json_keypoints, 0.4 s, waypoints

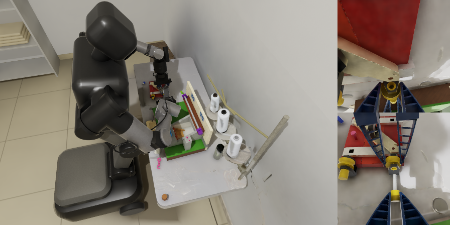R 295 171 34, 10 73 -68, 99 -13 1, 12. L 302 245 32, 2 -51 -86, 98 -14 11, 26. Camera 115 -677 1085, 14 58 -80, 97 -23 0
{"right": {"points": [282.3, 84.0, 115.4, 278.9, 173.5, 33.8, 310.7, 169.2, 34.1]}, "left": {"points": [299.8, 306.3, 134.8, 324.8, 241.5, 34.3, 279.7, 248.0, 29.4]}}

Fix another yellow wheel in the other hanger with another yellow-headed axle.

{"right": {"points": [283.4, 89.6, 114.2, 282.2, 179.5, 33.6, 308.5, 176.0, 33.6]}, "left": {"points": [299.7, 306.3, 134.8, 312.2, 243.4, 32.9, 292.6, 246.2, 30.7]}}
